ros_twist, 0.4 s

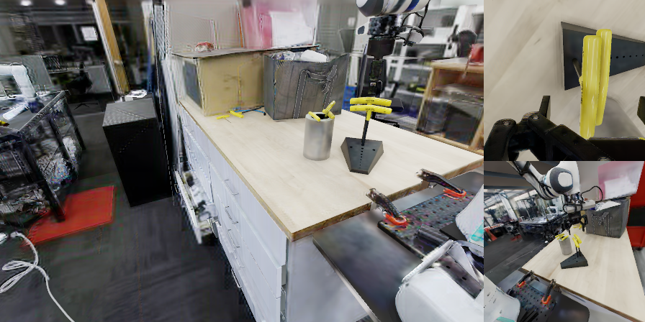R 479 -170 233, -2 0 -100, -62 78 2, 88. Camera -114 562 445, 82 -32 -48, -40 -92 -6

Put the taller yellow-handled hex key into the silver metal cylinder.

twist: {linear: {x: -0.001, y: 0.000, z: -0.027}, angular: {x: 0.00, y: 0.00, z: 0.00}}
gripper: {position: 0.088}
